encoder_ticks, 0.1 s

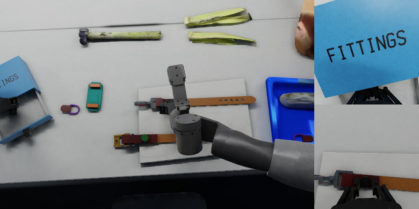R joints 76 28 -101 -92 125 13 -59, 521 -56 45, 56 7 -83, 11 -99 -1, 23. L joints -82 47 103 -45 -131 59 30, 537 453 26, 15 4 -99, 29 -96 0, 7. Camera 279 3 850, 28 -2 -96, -6 -100 0
2912,2366,897,997,3475,2195,1379,23,1118,2579,3218,1530,555,2725,2389,7

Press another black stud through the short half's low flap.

2911,2367,897,996,3474,2193,1380,23,1118,2579,3218,1530,555,2725,2389,0
